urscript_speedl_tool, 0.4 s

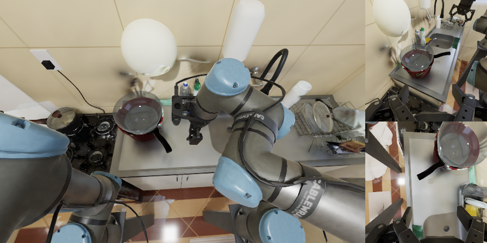R 36 485 266, -21 96 17, -2 -18 98, 88. L -494 427 215, 68 61 40, 49 2 -87, 87. Camera 852, 2 85 52, 100 -3 0

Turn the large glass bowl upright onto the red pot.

halt
